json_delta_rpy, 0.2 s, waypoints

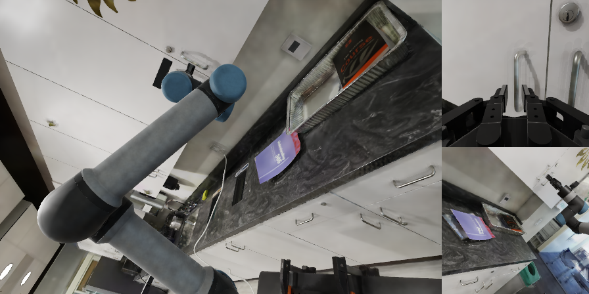R 691 34 782, 80 59 0, 59 -80 0, 20. Camera 57 -530 733, 59 78 -21, 23 -41 -88

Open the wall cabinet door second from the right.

{"arm": {"position": {"x": 15.3, "y": 11.6, "z": 1.9}, "rotation": {"roll": -0.1, "pitch": 0.0, "yaw": 0.2}}}
